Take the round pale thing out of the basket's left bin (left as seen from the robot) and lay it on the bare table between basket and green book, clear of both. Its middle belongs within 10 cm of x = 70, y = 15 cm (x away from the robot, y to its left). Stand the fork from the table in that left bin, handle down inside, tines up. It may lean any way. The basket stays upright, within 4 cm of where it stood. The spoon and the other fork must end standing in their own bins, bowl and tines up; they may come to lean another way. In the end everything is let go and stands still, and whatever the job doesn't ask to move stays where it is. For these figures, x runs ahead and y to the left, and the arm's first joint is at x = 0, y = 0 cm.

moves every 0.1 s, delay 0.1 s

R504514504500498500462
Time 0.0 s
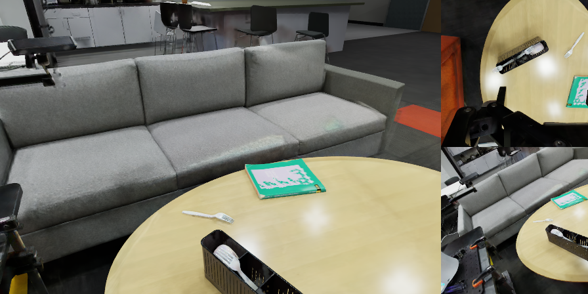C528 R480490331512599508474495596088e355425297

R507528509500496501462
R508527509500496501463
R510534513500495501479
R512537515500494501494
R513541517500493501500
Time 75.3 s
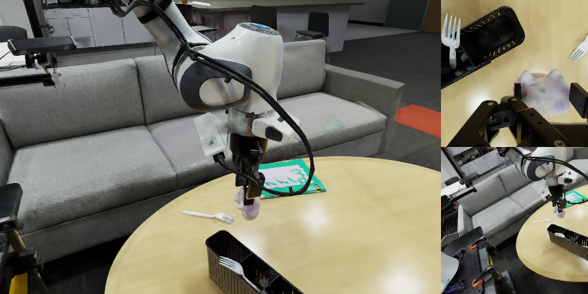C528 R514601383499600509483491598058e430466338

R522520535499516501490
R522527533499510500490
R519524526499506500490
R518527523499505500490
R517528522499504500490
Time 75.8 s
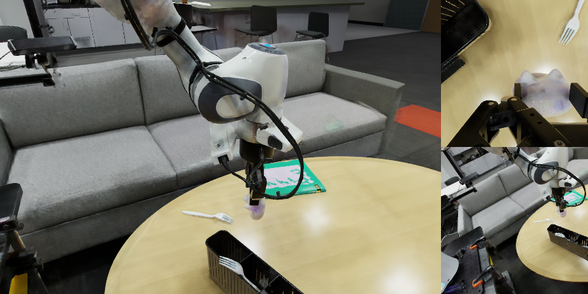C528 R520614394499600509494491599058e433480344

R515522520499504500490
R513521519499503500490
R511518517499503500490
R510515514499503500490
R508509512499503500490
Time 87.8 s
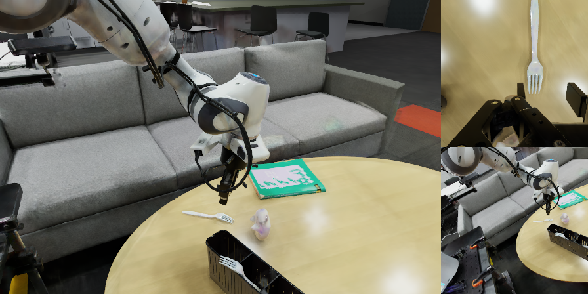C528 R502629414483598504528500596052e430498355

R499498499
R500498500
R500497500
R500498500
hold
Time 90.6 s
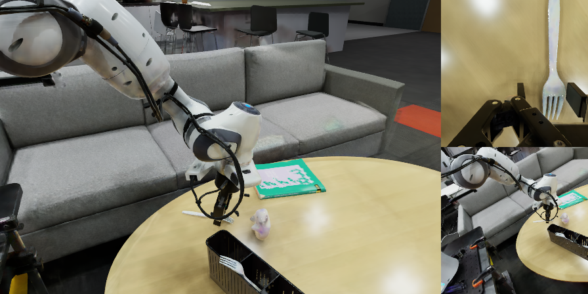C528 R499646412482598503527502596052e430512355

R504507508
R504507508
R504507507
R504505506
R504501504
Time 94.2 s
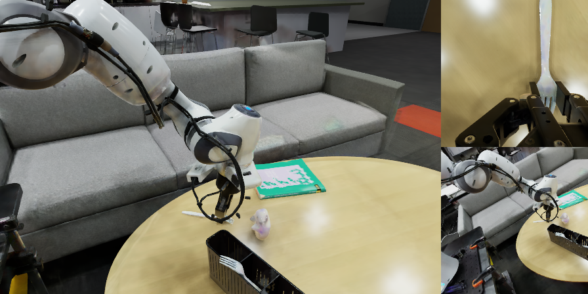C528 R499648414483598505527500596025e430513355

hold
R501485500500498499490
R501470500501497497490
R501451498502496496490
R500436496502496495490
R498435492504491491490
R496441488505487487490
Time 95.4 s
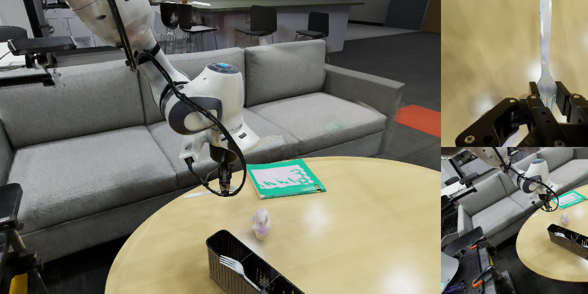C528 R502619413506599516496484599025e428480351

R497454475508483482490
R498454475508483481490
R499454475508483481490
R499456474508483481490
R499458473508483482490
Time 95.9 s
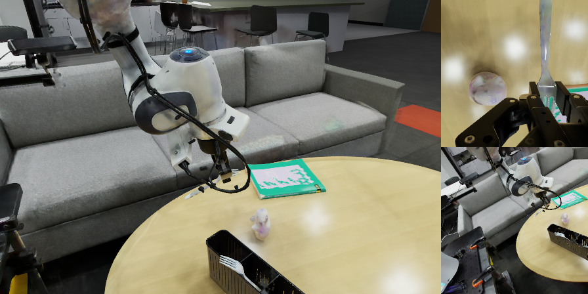C528 R502605408523592531467477592025e429466338

R501462470508483482490
R502466468508484482490
R502471466508484482490
R502476466509484482490
R502481465509484482490
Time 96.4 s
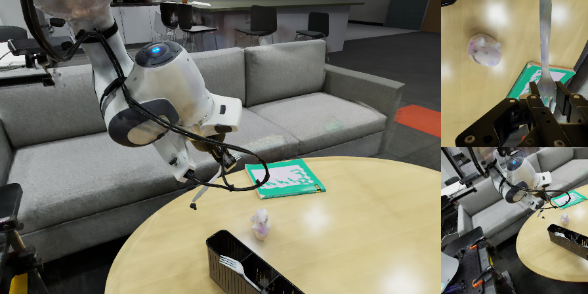C528 R503592399533582547440479577025e434463316

R503485466510484482490
R504491465511485482490
R505494466512485482490
R506496468512486483490
R507497472511488485490
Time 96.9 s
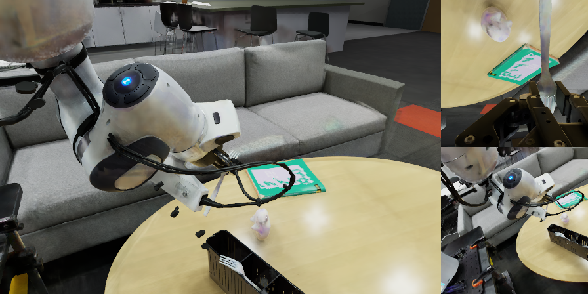C528 R503587386536569563419489557025e437469290

R507497478511491488490
R508498488509496492490
R508499492507497494490
R508501495506497495490
R507501495505496496490e492536464
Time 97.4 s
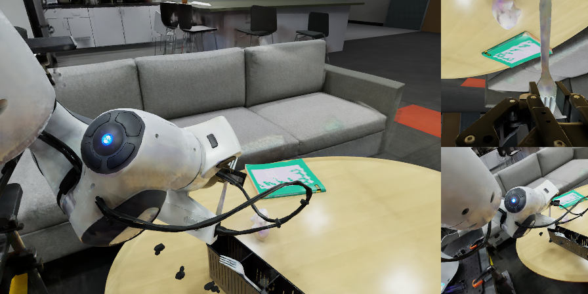C528 R503585379536558573411497546025e435482268

R508501492505497496490e488539461
R508502490505497497490
R506501490506498497490
R505502492506498497490
R505503495506500499490
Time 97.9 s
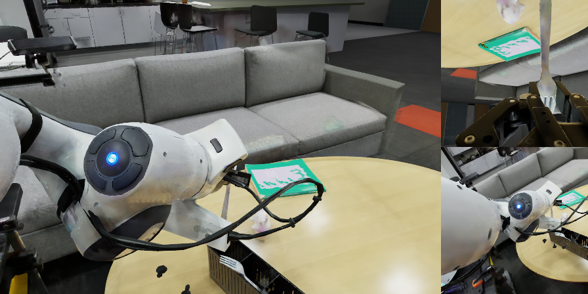C528 R505584375534554576408502540025e432490258

R504504499505501500490
R504504502504502501490
R503504504503502502490
R503503503503502502490
R503503503503502502490
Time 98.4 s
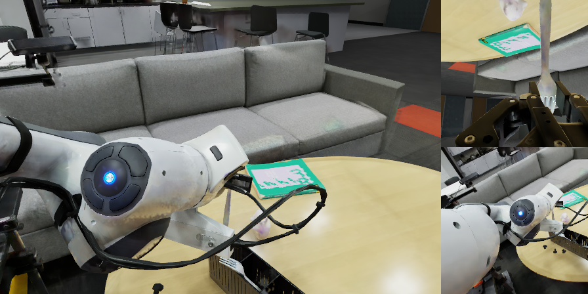C528 R505583375535552578408502539025e430495254

R502504502502502502490
R502504502502502502490
R501503501
R501502500
hold
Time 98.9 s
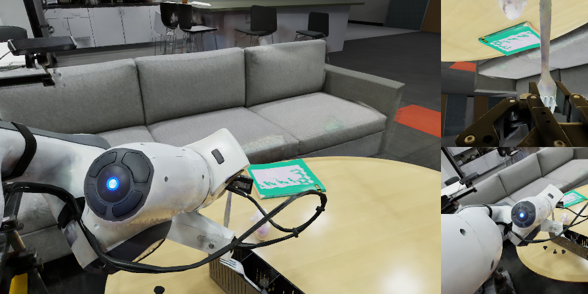C528 R505585376535551578409500541025e430497254

hold
hold
hold
R499512497
R498524496
R497536495
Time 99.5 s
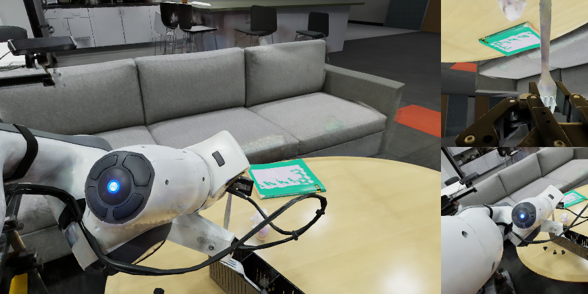C528 R505588374535552578409499541025e430500254

R498544496
R498547498
R499545500501498497490
R499534501501498496490
R499529501501498496490
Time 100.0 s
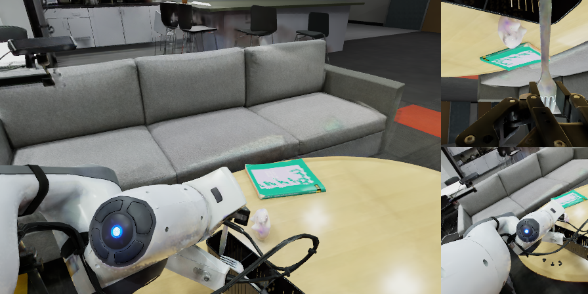C528 R505603373535553577410497543025e430510254

R498525500501498497490
R498521498500498497490
R497518497500497497490
R497516497499497497490
R496514497499497497490e490520494
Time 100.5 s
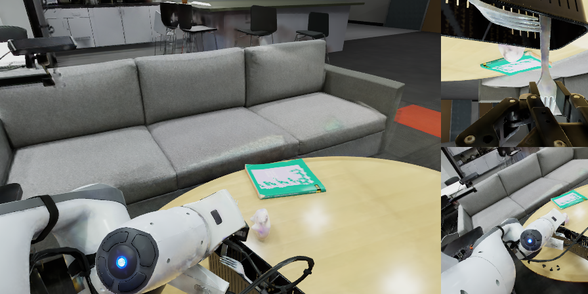C528 R505610373535552578410497543025e429518254

R496509499499497497490
R496509499499497497490
R495509499499497497490
R495511498499497498490
R494512498500497498490
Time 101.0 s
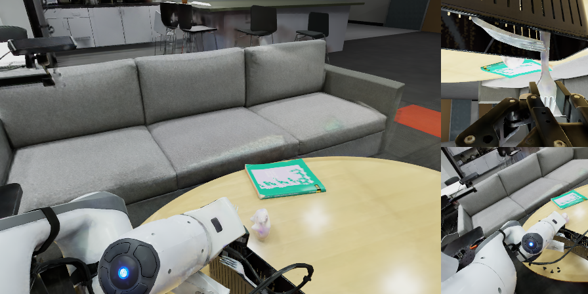C528 R505612372535552578410498543025e428522254

R495509498500497497490
R495505499500498497490e492511495
R496502500500498497490e494507496
R496500501500497497490
R497499501499497497490
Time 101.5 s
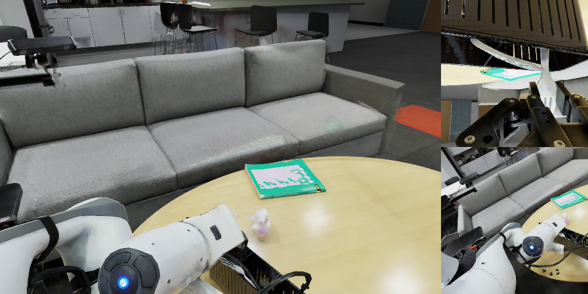C528 R505615372535552578410497543025e426525253

R497499501500497497490e497502497
R497499501
R496498502
R494495503
R495497500
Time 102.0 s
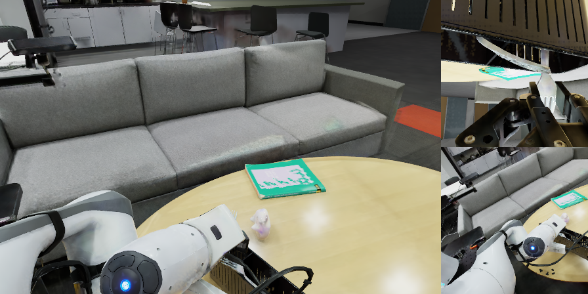C528 R504615372535551579409501540025e426526252

R497499499
hold
hold
hold
hold
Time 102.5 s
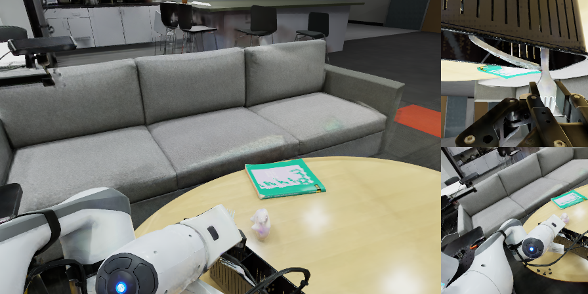C528 R504615372535551579409499541025e425526252

hold
R501501500499500500531
R501501500499500500531
R501501500499500500531
R500501500499500500521
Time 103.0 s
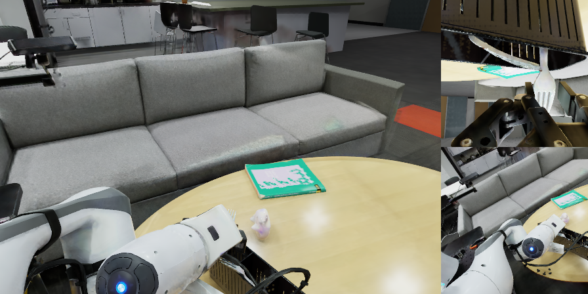C528 R504615372535551579409499541046e425526252

R501501500499500500509
hold
R501501498
R502500498
R502500497
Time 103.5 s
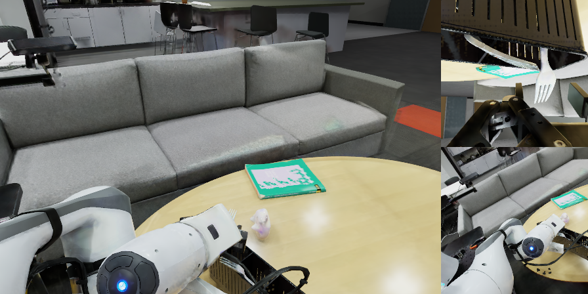C528 R503615372534551579408499540056e425525252

R502501497
R501501498
hold
R495494491
R491485482
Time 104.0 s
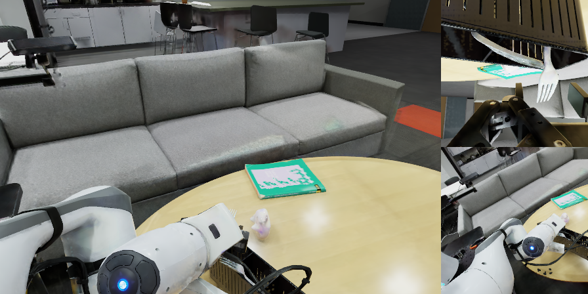C528 R504614371535551578409501540056e424523250

R487475473
R482466467
R481465469496503505500
R481466475492505509500
R484471483486507513500
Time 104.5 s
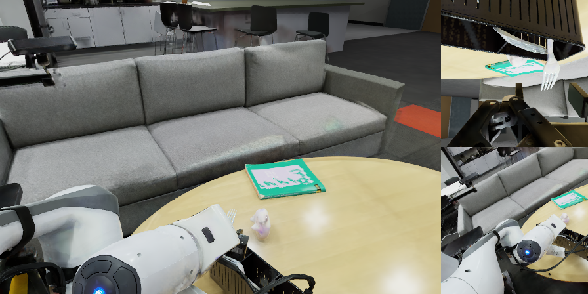C528 R503607362538553576411500545056e424511250

R487474488481508515500
R491474491477508516500
R493473490476509516500
R494473488477510516500
R492476484478511516500
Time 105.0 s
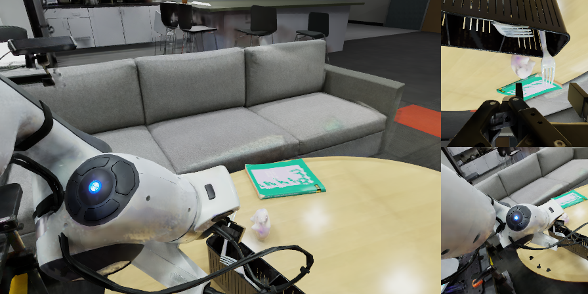C528 R502599360534575557417495556056e432476270

R489481481478511517500
R488485480479511517500
R488486481479512517500
R489487483479512517500
R490487484479512517500
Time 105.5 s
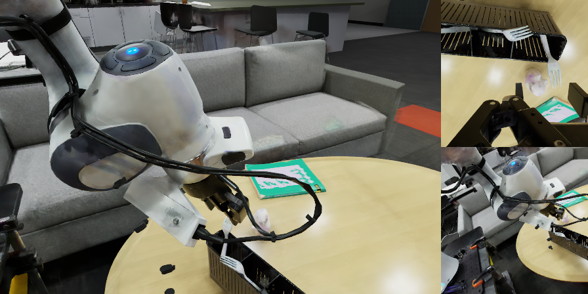C528 R501591355525592531426497568056e425450295

R493487485480512517500
R495493488486509513500
R497501490492506509500
R496510490496503506500
R495517488498502506500
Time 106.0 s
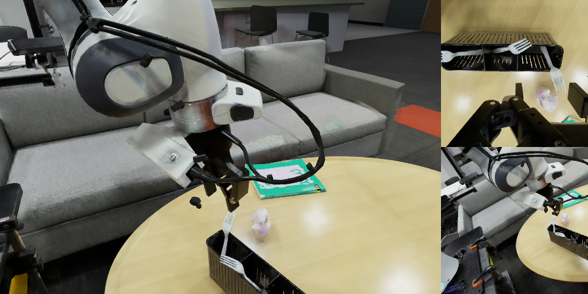C528 R501583354517598513434502575056e417441308

R495518489498501505500
R495517492498501505500
R497515495499500504500
R499512499
R502507500
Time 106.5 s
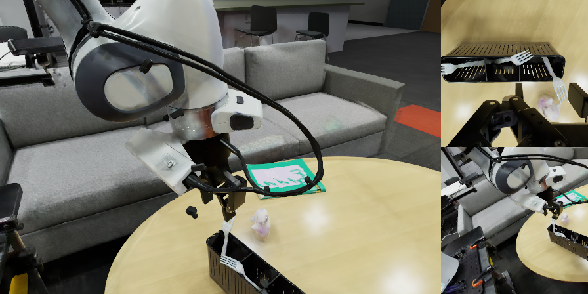C528 R498587352513598511435500576056e418442308

R503503500
R503500500
R502498499
R500497499
R499498500
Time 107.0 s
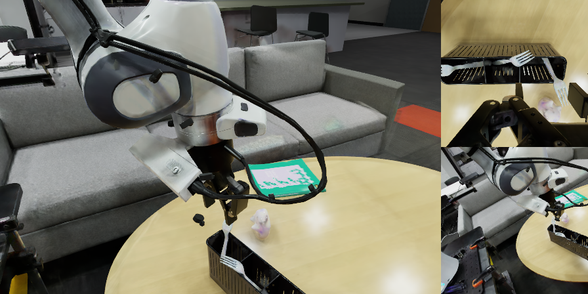C528 R500588352513599511434500576056e420443308

R498498500
R498498501
R498498501
R498498500
R498499500
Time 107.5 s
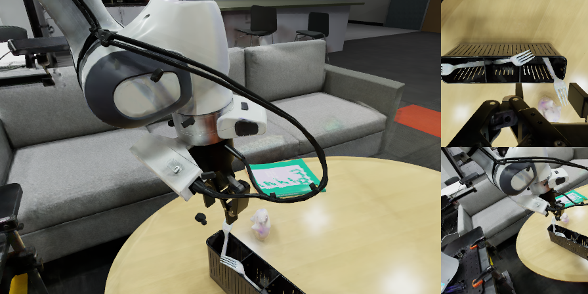C528 R500588352513598512434500575056e420443308

R498499499
R498499499
R498499499
R498499499
R498499499
R498499499
R505500510499506501534
R513501521499511502534
R521502534498516503532
R529504542498519503519
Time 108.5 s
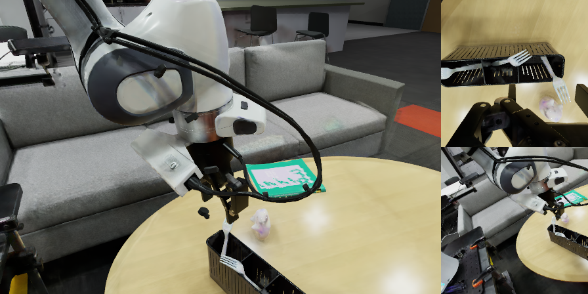C528 R500587355512599510442499581081e420444310

R529507538498516502508
R532513539499516502500
R534516538499517503500
R531517532499515503500
R533517536499516503500
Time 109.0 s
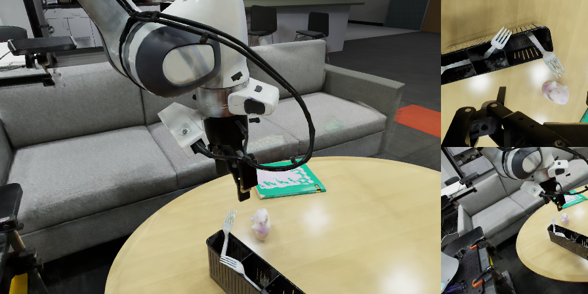C528 R507586368510599505461499592089e423448319

R534518540499518503500
R530516535499516503500
R530520538500517503500
R530524540500519504500
R525523532500515503500
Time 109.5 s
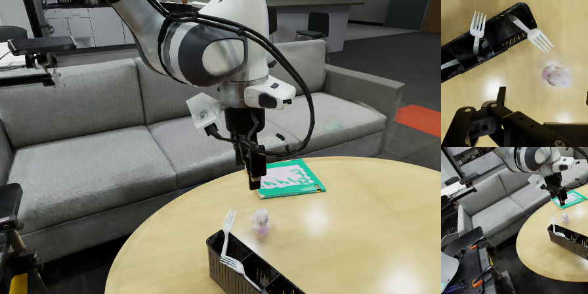C528 R515589379508600501482500598089e428457327

R526529534500513503500
R525535535501511503500
R525542535501508502500
R525548535501505501500e517560532
R522554532e516563531
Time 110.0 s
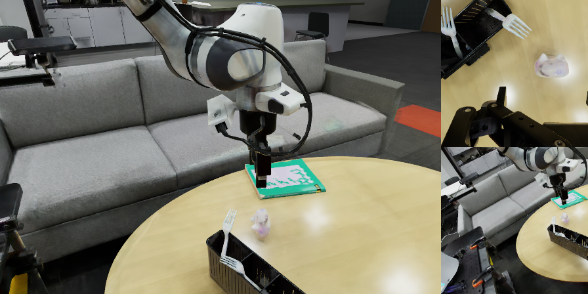C528 R521596389505600500495501600089e433469334

R520557529
R517556526
R515550522
R513544519
R511531515
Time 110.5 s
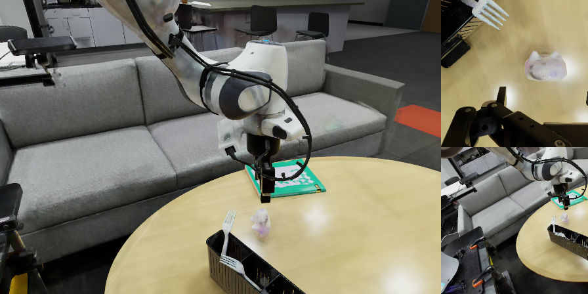C528 R526612395505600499496501600089e437484339

R509526514
R507523513
R506522513
R505522513
R504522512
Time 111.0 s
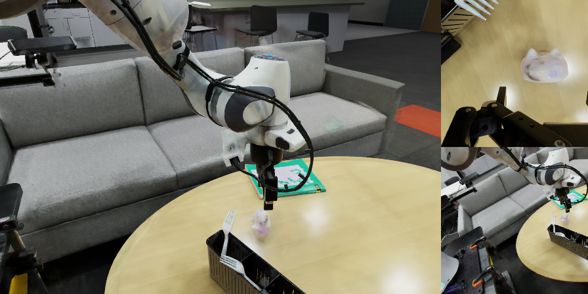C528 R528618396505600500496501600089e438492341

R503522512
R503522512
R503521511
R502518510
R502515510
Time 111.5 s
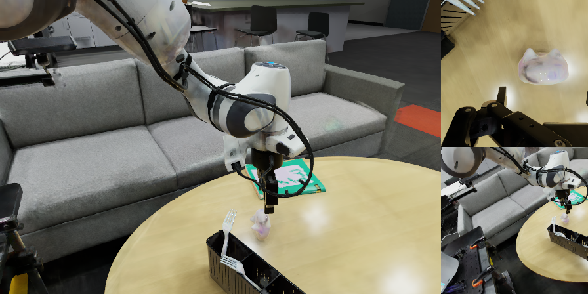C528 R528621398505600500497501600089e439496342

R501513509
R500511509
R500511508
R499511508
R500510507
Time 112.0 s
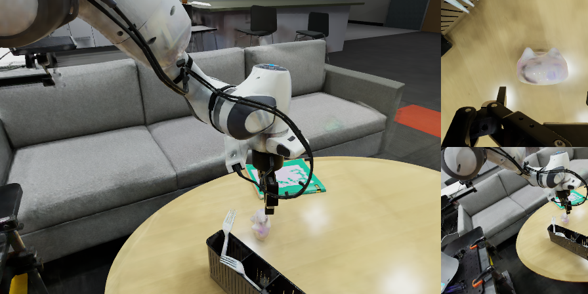C528 R528623399505600500498500600089e438498343

R501508505
R501505503
R502501500
R502498498
R501497497
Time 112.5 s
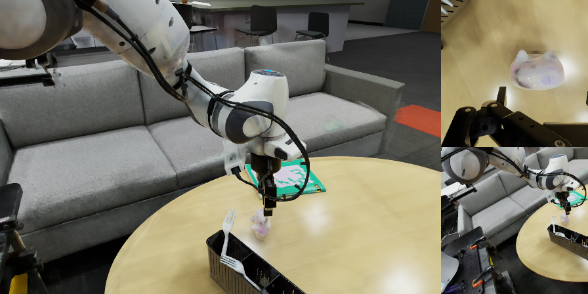C528 R529625400506600500496501600089e438501344

R500497498
R498498499
R498499499
R498499499
R497499499
R497499500
R497499500
R497499501
R497499500
R497499500
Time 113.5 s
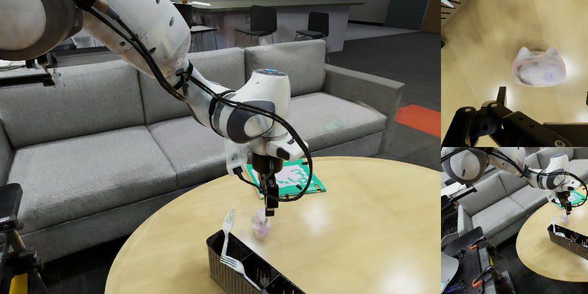C528 R529625400505600500496500600089e438501344

R498499499
R499498499
hold
hold
hold
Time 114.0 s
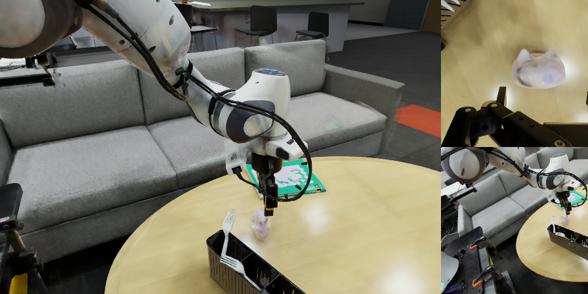C528 R529624400505600500496500600089e438500344

hold
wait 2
R501488500
R501475501
R498459499
R493447497
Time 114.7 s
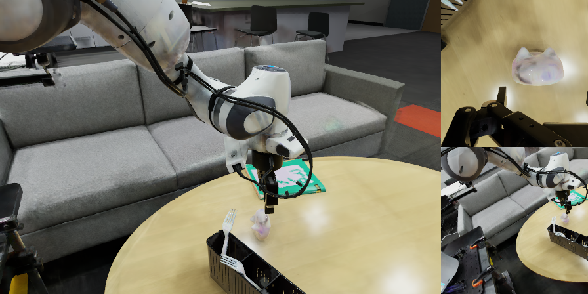C528 R529620400506600501496500600089e437496343

R484443492
R475443487
R469445484
R466447482
R474463486
